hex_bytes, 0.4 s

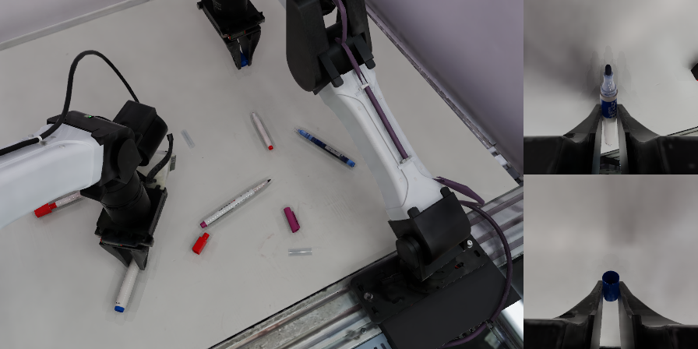R -41 669 638, -2 100 2, 87 0 49, 15. L -189 693 263, 2 100 -3, 98 -3 -20, 14. Camera 718, 0 86 50, 100 0 0

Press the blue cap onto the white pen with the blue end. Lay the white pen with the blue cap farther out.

6F37346A2802905525FFF7BB8517864B28517C1FFF
